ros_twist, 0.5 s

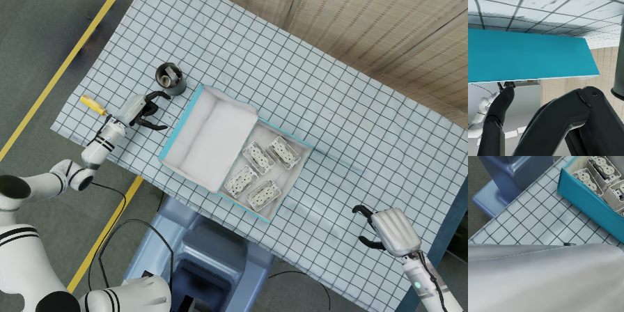R 369 -307 192, -37 44 -82, 77 64 0, 64, tips -23 85 127, -37 136 142, -31 78 85, -43 79 67, -60 77 59. L 417 339 92, 35 -91 -24, 93 36 0, 84, tips 14 79 136, 27 148 147, 30 81 88, 41 81 70, 55 84 57. Camera 346 61 905, 6 3 -100, 45 -90 0

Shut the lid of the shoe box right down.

right_twist: {linear: {x: 0.000, y: 0.000, z: 0.000}, angular: {x: 0.00, y: 0.00, z: 0.00}}
right_gripper: {position: 0.070}
right_thumb: {thumb_x: 0.000, thumb_y: 0.000, thumb_z: 0.000}
right_index: {index_x: 0.000, index_y: 0.000, index_z: 0.000}
right_middle: {middle_x: 0.000, middle_y: 0.000, middle_z: 0.000}
right_ring: {ring_x: 0.000, ring_y: 0.000, ring_z: 0.000}
right_little: {little_x: 0.000, little_y: 0.000, little_z: 0.000}
left_twist: {linear: {x: 0.026, y: -0.039, z: -0.083}, angular: {x: 0.01, y: 0.00, z: 0.00}}
left_gripper: {position: 0.090}
left_thumb: {thumb_x: 0.000, thumb_y: 0.000, thumb_z: 0.000}
left_index: {index_x: 0.000, index_y: 0.000, index_z: 0.000}
left_middle: {middle_x: 0.000, middle_y: 0.000, middle_z: 0.000}
left_ring: {ring_x: 0.000, ring_y: 0.000, ring_z: 0.000}
left_little: {little_x: 0.000, little_y: 0.000, little_z: 0.000}
